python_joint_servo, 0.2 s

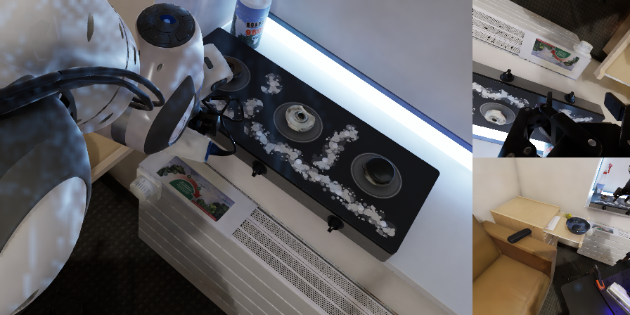R joints -38 13 9 -134 -3 165 -9, 521 -288 188, 27 -13 -95, 34 94 -3, 82. Camera -3 -211 885, 54 -21 -82, -10 -98 18
arm.servo_j([-0.670, 0.232, 0.158, -2.340, -0.055, 2.876, -0.159])
arm.gripper.move(0.082)

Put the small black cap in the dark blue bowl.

arm.servo_j([-0.722, 0.280, 0.157, -2.268, -0.018, 2.834, -0.212])
